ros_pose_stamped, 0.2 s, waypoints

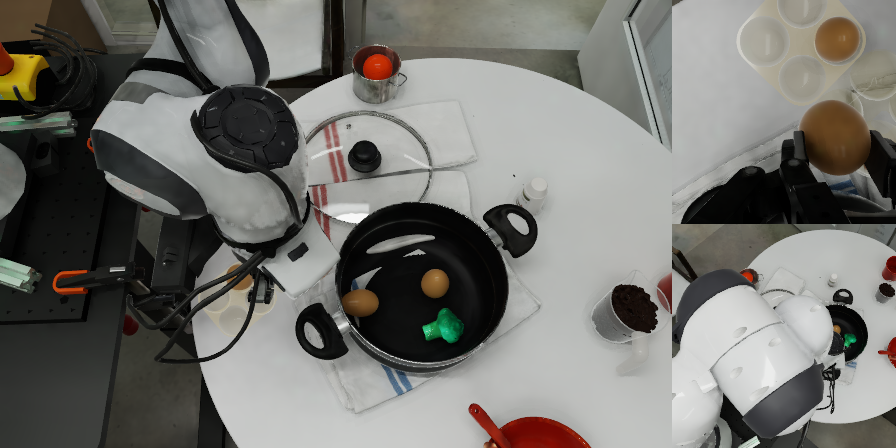R 362 -93 154, -12 10 -99, 10 99 9, 39. Camera 451 -351 765, 0 46 -89, 100 -6 -2
pose: {position: {x: 0.3616, y: -0.0926, z: 0.1542}, orientation: {x: -0.049, y: -0.996, z: -0.048, w: 0.063}}
gripper: {position: 0.0390}

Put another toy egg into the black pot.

pose: {position: {x: 0.4199, y: -0.0868, z: 0.1822}, orientation: {x: -0.050, y: -0.997, z: -0.028, w: 0.059}}
gripper: {position: 0.0000}
